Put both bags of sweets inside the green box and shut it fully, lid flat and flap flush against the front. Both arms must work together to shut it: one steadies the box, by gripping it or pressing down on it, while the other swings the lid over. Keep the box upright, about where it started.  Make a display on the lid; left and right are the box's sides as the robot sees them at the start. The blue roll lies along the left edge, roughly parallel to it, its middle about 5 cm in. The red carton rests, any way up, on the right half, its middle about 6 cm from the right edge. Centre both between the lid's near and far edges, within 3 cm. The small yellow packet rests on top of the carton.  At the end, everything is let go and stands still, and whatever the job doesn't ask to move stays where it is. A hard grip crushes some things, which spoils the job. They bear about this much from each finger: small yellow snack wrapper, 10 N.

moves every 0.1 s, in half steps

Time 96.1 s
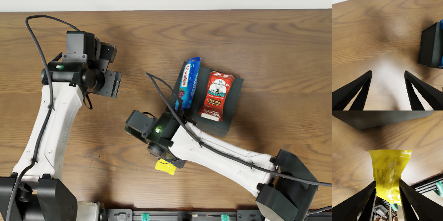C570 R497698296506600504589497454043 L450679343511592539597499476066

R494472504505498507500
R493472505505500507500
R493474505505500507500
R493474505505500507500
R493474505505500507500
R496476504504500506500
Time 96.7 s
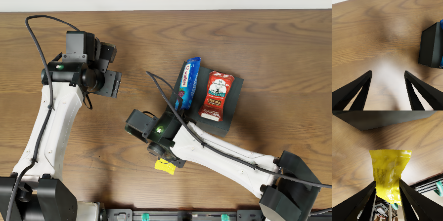C570 R496696296504600506589499454043 L450679343511592539597499476066

R496484503
R499494502
hold
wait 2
R509496509500506500500
R516488517500514500500
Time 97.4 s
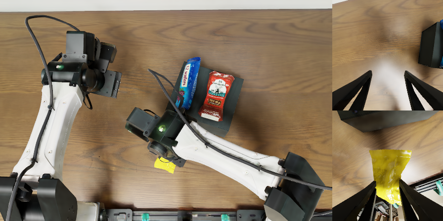C570 R497694297503600506588500453043 L450679343511592539597499476066

R535470542500536500500
R550454562502554501500
R569442587503576504500
R580438600503588504500
R586444607503594504500
